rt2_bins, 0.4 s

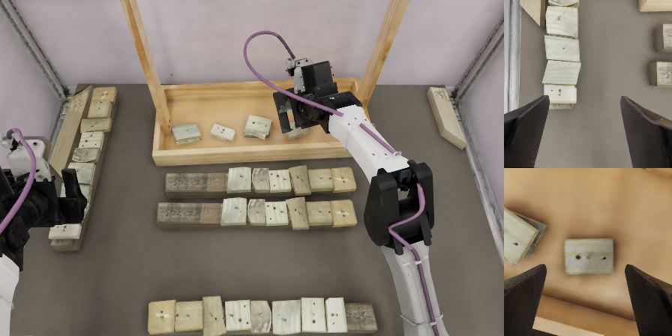R 604 -104 67, 63 23 -74, 34 -94 -1, 85. L 304 386 196, 76 2 -65, 2 -100 0, 80. Camera -20 6 875, 51 1 -86, 1 -100 -1

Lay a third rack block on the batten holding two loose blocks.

0 136 129 118 126 126 131 7 128 128 128 128 128 128 21
